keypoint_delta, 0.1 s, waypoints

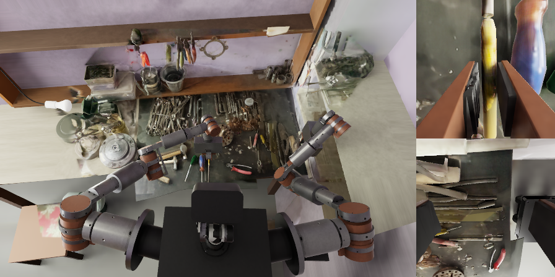R 481 1116 596, -1 100 1, -3 1 -100, 72. L 6 1242 613, 4 98 -19, -100 5 2, 13. Camera 1300, 0 86 51, 100 0 0

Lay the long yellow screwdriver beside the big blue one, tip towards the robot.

R502501499501500499500499499 L501514501513499500487500500
